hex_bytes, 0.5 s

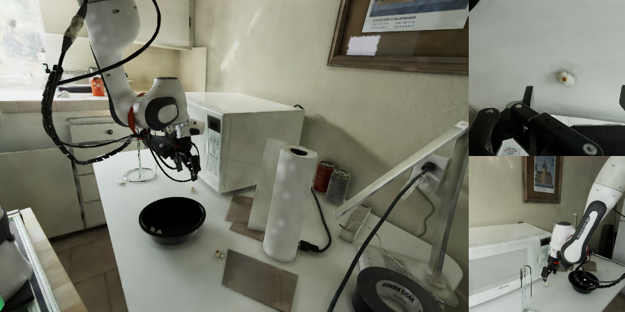R -141 381 749, 14 98 15, -71 -1 70, 89. Camera 453, 3 36 93, 100 -8 0

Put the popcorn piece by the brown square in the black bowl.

7FA8017F080380B801000
